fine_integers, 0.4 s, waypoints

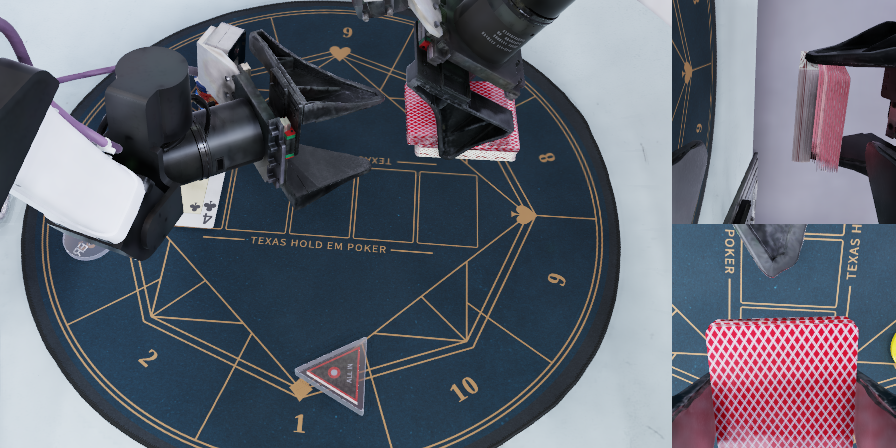R 389 -59 141, -2 56 -83, 100 1 -2, 63. L 388 16 120, 49 -86 -12, 7 -10 99, 80. Camera -127 16 731, 56 2 -83, 4 -100 0
38917,-5884,14109,-18701,-18810,-5507,6266,38787,1616,12014,16433,4491,3765,8041

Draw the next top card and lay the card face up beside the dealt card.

38919,-5900,14155,-18759,-18845,-5576,2224,39144,-2774,13014,16236,4060,4076,8162
